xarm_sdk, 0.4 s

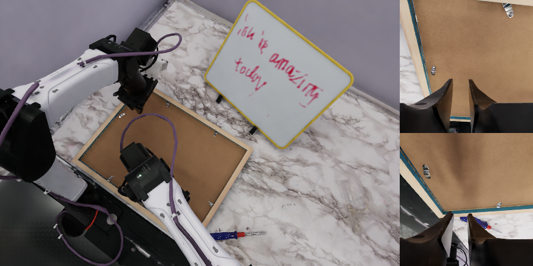R 129 72 68, -2 -9 -100, 98 -20 0, 21. L 301 341 71, 13 4 -99, 9 -100 -3, 21. Camera 129 15 771, 28 17 -95, 55 -83 1
right.set_servo_cartesian([128.6, 72.1, 67.5, -179.9, 5.1, 78.4])
right.set_gripper_position(205)
left.set_servo_cartesian([300.6, 340.9, 71.2, -178.4, -7.9, 5.2])
left.set_gripper_position(205)

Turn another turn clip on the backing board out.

right.set_servo_cartesian([182.5, 26.7, 85.9, -180.1, 1.3, 77.8])
right.set_gripper_position(208)
left.set_servo_cartesian([359.0, 296.2, 78.1, -180.2, -27.2, 26.6])
left.set_gripper_position(214)
